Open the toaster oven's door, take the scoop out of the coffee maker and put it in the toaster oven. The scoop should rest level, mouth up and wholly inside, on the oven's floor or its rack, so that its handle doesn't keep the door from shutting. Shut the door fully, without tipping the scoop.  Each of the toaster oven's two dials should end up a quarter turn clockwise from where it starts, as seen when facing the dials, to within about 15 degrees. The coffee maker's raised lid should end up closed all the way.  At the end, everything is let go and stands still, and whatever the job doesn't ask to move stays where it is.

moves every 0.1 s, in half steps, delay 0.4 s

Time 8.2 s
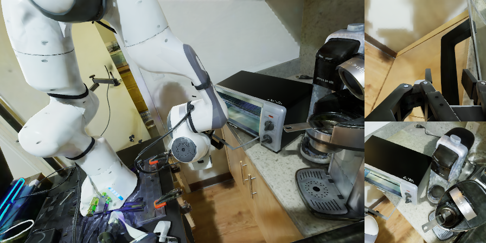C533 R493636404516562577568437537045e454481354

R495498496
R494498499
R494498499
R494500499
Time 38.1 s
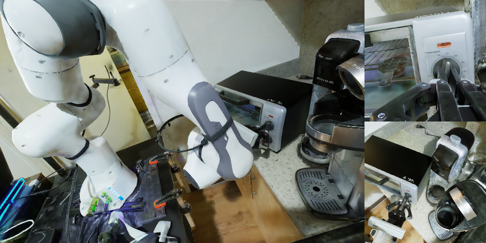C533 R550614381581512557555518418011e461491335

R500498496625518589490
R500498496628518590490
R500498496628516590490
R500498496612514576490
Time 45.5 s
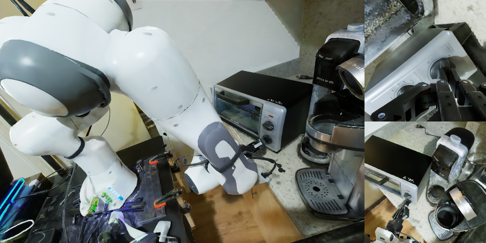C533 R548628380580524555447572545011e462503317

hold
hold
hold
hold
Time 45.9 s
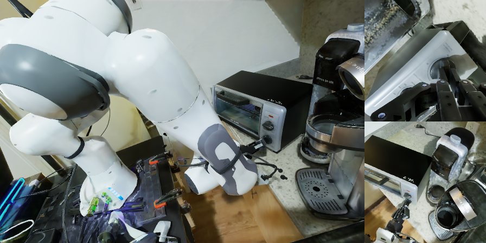C533 R548628380579524556446569548011e462504316

hold
hold
hold
R499500498498500501529
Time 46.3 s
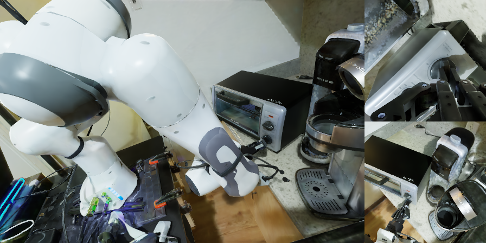C533 R548628380579523557445569548011e461505315

R499500498498500501529
R490496492498500501529
R484490489500500500520
R461480475499500498511
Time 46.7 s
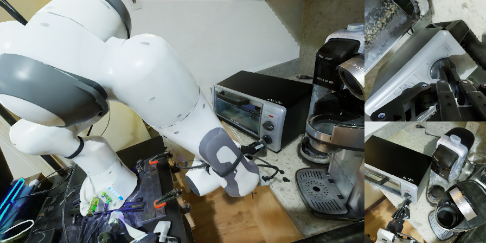C533 R548628380579523557445569548011e461505315

R438470461498500497500
R432442448483500485500
R439412441468502473500
R459368439442502454500
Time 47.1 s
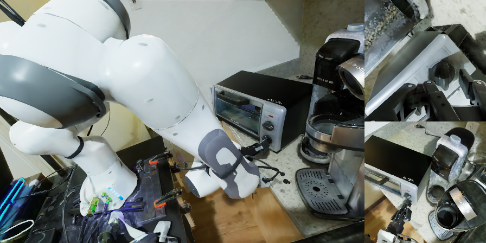C533 R547629378579524556445569548040e459504313

R474338441423502442500
R487316438404506435500
R489302438393508433500
R489298438386508435500
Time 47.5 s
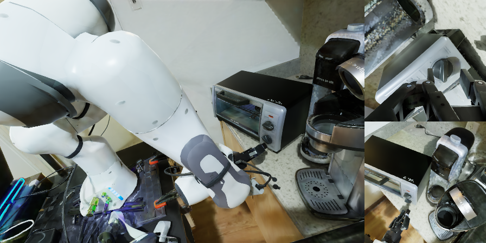C533 R540624369581524553451578539040e453496314

R487298435381506438500
R489298431380504441500
R490300428378502445500
R492308424378500449500
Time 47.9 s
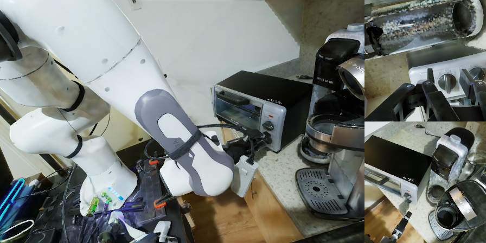C533 R543598356590520539483598489040e438477329

R496314419379500451500
R498322418381498454500
R499332420386494458500
R503356430399494464500
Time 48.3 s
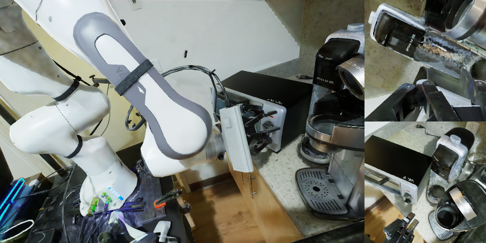C533 R545572344594515529508575434040e421466349

R508376438412494470500
R507410458436496477500
R506436475453496482500
R504464491472498489500
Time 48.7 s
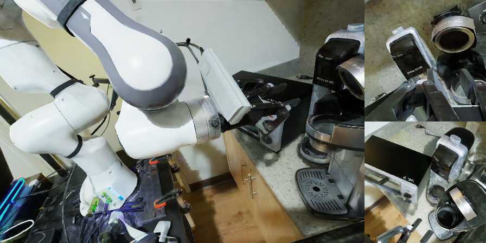C533 R546551332596511524520532407040e410463361

R502480499484498494500
R500488504492498495500
R500488504495498496500
R500488504497500495500
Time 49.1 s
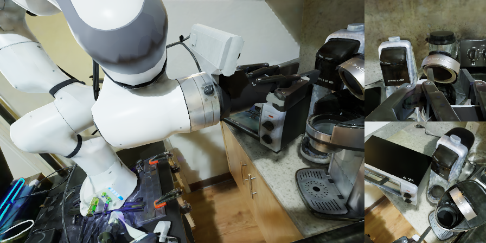C533 R547540326597510523523504403040e407463366

R500488504
R500488504
R500490504
R500492504
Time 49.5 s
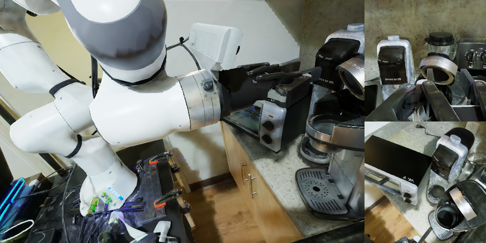C533 R547540326597510523523501403040e406463366

R500494504
R500496504
R500498504
R498498504
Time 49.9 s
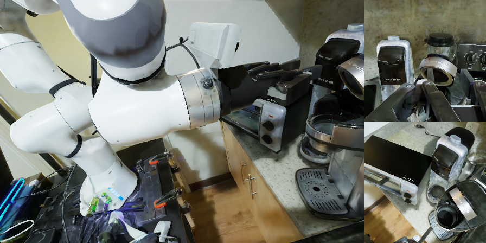C533 R547539326597510523523499403040e406463366

hold
Re496498490
R496502500e496498490
R497504502
